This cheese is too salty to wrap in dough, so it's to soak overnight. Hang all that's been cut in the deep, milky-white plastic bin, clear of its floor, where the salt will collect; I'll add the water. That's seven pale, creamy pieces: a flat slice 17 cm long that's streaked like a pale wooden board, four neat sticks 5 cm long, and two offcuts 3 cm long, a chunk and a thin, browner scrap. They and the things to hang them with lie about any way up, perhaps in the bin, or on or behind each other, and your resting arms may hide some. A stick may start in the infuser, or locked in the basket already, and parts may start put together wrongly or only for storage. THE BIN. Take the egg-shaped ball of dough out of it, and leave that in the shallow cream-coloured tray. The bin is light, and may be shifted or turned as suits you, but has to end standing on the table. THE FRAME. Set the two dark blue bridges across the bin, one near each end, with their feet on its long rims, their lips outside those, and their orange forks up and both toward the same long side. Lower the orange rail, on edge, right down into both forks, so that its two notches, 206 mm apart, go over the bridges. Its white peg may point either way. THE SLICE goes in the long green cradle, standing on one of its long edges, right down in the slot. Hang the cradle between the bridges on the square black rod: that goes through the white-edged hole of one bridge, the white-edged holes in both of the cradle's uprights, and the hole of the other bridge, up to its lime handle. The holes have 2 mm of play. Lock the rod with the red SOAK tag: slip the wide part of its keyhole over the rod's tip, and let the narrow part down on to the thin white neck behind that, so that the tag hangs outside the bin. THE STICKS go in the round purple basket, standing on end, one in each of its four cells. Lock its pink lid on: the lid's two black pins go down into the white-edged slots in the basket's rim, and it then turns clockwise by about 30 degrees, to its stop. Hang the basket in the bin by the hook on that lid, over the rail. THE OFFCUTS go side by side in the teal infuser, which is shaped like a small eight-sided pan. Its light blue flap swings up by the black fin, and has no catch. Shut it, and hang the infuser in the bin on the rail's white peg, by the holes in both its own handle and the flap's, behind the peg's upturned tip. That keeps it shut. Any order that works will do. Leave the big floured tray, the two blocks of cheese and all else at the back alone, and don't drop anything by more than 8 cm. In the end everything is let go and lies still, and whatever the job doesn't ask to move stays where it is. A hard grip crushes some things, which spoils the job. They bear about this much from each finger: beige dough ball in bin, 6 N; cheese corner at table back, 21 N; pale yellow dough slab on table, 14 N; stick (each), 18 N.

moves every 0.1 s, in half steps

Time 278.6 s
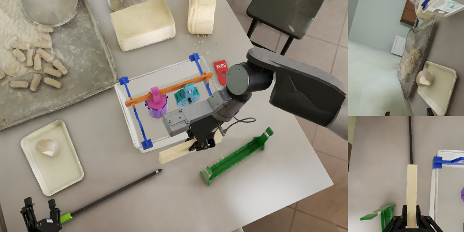C571 R509712301461587471459512590013e608654289 L417715268465512593537593502068e476685138

R579516516524486490500 L470492510499492533500
R572520510517490492500 L474494509499494527500
R565522504510492495500 L477494508498494522500
R541514502506496495500 L486496506499496512500
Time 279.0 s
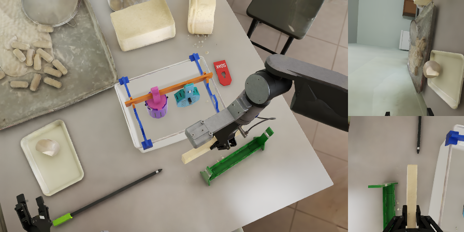C571 R523715303468593480450502587013e618647284 L411714269458505591516599502068e474688141

R535514502503498497500e520476489 L490498505499498510500
R534514499503496497500e520474489 L491498504499498512500
R536512504505498497500 L491496504499496512500
R527508506504498499500 L491496504499498510500
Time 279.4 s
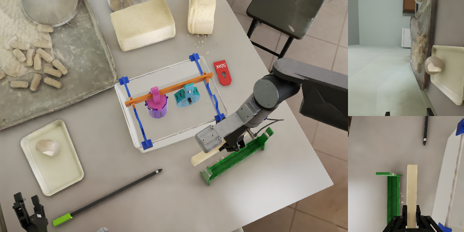C571 R529717303470593481448501585013e621644282 L409713270456503590508600501068e474689142

R524508503 L493498504500498508500
R520508502502498499500 L493500502500498506500
R518508501 L495498503500498506500
R516506501e507482496 L495500503
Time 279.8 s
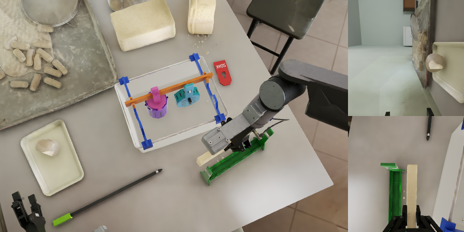C571 R532719302470594481446500584013e623643281 L408713270455501589504600501068e473689143

R518508501501500496500e507480496 L497498503501500504500
R517504505 L498498501500500506500
R509500505
R506500502
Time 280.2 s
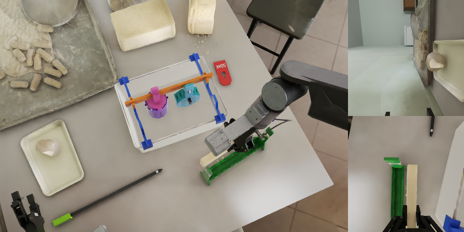C571 R534719302472594481446500584013e624641280 L408713270455499589501600501068e473690143

R504500501
R503500503
R503500503
R503502503
R503502503
hold
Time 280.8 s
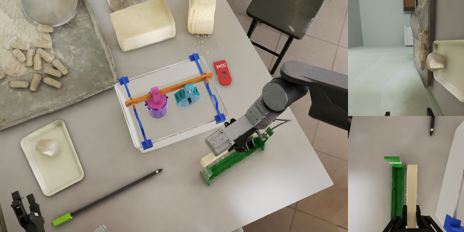C571 R535720303472594482446500584013e624641280 L408713270455499589501600501068e473690143

hold
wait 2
R511502484501500502500
R520504468
R524510461501500502500
